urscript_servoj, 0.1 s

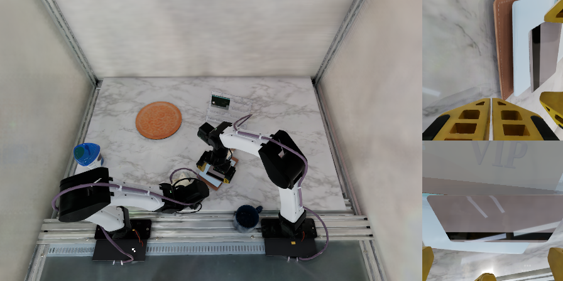R joints 46 113 78 -60 -17 72, 203 -31 35, -26 15 -95, -48 -88 0, 92. L joints -73 85 31 1 -20 -112, 142 6 28, 47 -44 -76, 53 -54 65, 0. Camera -173 -10 954, 51 -1 -86, -1 -100 1
servoj([0.8041, 1.9706, 1.3595, -1.0431, -0.2961, 1.2548]) # right
rq_move(2) # right
servoj([-1.2822, 1.4814, 0.5327, 0.0135, -0.3559, -1.9615]) # left
rq_move(255) # left

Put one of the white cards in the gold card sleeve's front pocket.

servoj([0.8228, 1.9277, 1.4142, -1.1236, -0.2034, 1.2810]) # right
rq_move(0) # right
